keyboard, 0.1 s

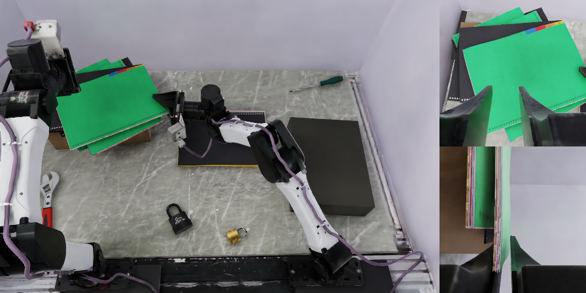R -176 823 674, -100 0 4, 0 -100 -1, 8. L -356 624 577, -12 45 89, 99 0 14, 30. Camera 971, 2 85 52, 100 -2 0

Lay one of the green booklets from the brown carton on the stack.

R> d1 r10 s1 x8
